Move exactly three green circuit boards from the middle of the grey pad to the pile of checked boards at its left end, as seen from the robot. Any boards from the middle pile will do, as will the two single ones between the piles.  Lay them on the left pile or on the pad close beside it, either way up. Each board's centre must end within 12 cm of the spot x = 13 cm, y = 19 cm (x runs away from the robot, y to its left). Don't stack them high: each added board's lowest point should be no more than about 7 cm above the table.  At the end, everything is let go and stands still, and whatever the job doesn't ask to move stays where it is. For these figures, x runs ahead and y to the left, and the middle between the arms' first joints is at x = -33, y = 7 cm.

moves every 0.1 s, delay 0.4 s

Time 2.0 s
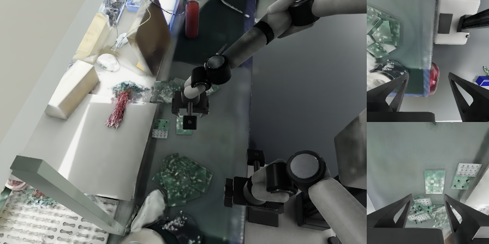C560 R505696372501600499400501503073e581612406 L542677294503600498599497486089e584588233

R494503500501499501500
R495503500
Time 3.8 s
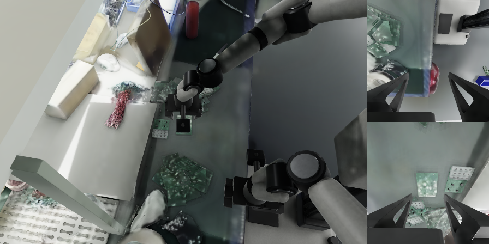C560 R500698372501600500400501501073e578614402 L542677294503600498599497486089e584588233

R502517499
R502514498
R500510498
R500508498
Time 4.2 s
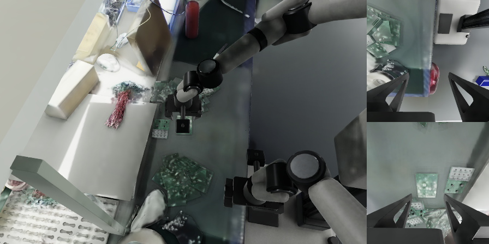C560 R500699372501600500400501501073e578615402 L542677294503600498599497486089e584588233

R500507499
R500506499
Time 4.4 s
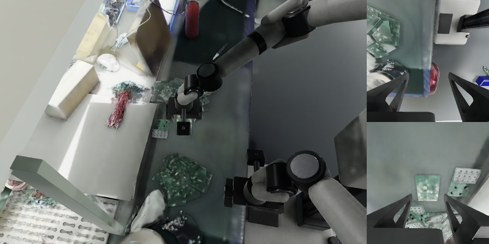C560 R501703371501600500400501501073e578617401 L542677294503600498599497486089e584588233

R500505500
R500505500
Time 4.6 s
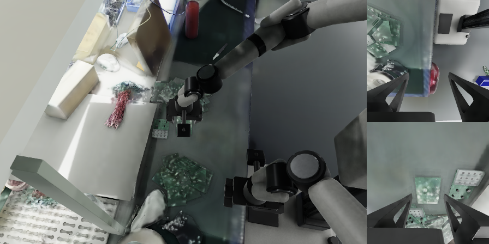C560 R501704371501600500400501501073e578618400 L542677294503600498599497486089e584588233

R500505499
R499504499
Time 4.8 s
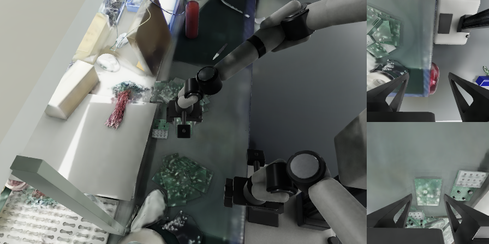C560 R501706371501600500400501501073e578618400 L542677294503600498599497486089e584588233

R499502499
hold
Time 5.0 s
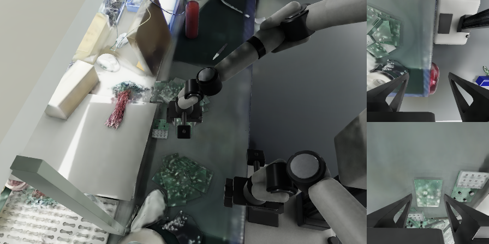C560 R501707371501600500400501501073e578619399 L542677294503600498599497486089e584588233

hold
hold
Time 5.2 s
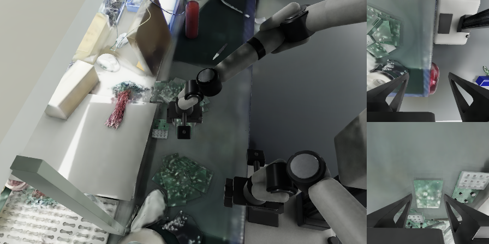C560 R501708371501600500400501501073e578619399 L542677294503600498599497486089e584588233

R500500500500500500466
R500500500500500500466
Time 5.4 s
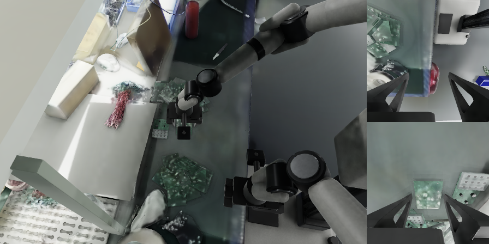C560 R501708371501600500400501501073e577620399 L542677294503600498599497486089e584588233

R500500500500500500479
R500500500500500500486
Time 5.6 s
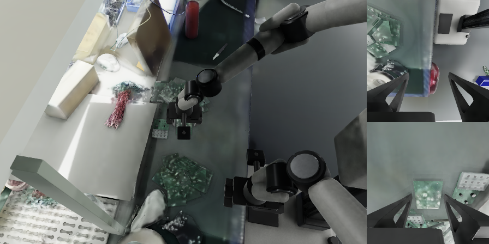C560 R501708371501600500400501501073e577620399 L542677294503600498599497486089e584588233

R500500500500500500486
R500500500500500500486
